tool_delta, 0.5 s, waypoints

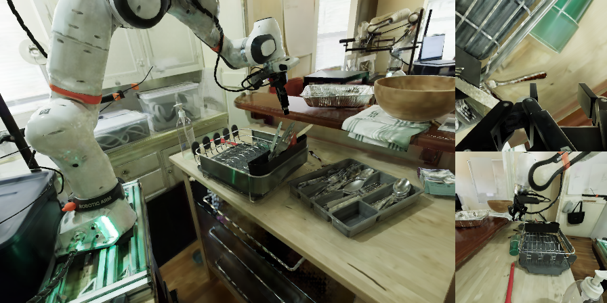R 212 274 915, 22 97 9, 4 -10 99, 45. Camera 496, -5 43 90, 99 11 0

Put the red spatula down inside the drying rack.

R658636503515511543501
